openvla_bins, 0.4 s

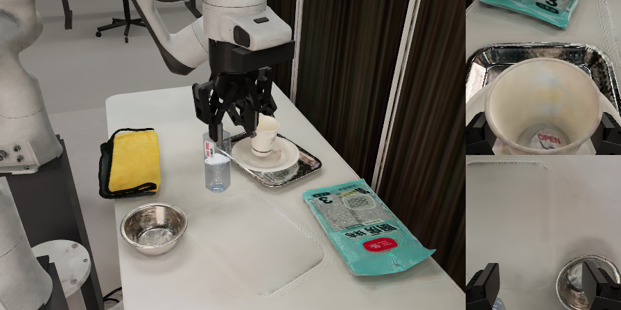R 3 -43 704, 0 84 54, -80 33 -50, 60. L 77 -68 1128, 44 89 -14, -80 32 -50, 64. Camera 645, 0 -84 -54

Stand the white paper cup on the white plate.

128 128 128 128 128 128 181 125 134 132 128 128 128 192
